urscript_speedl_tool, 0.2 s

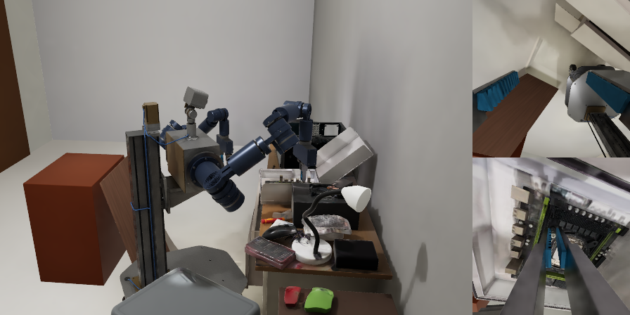R 296 748 1787, 0 100 0, 25 0 -97, 7. L -67 924 2430, 1 100 1, 39 0 -92, 92. Base. Camera 817, 0 34 94, 100 0 0

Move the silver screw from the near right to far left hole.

speedl(in_tool([-0.003, 0.001, 0.007, 0.00, 0.00, 0.00]), a=5) # right
rq_move(252) # right
speedl(in_tool([0.000, 0.000, 0.000, 0.00, 0.00, 0.00]), a=5) # left
rq_move(1) # left
set_base([0.000, 0.000, 0.00])
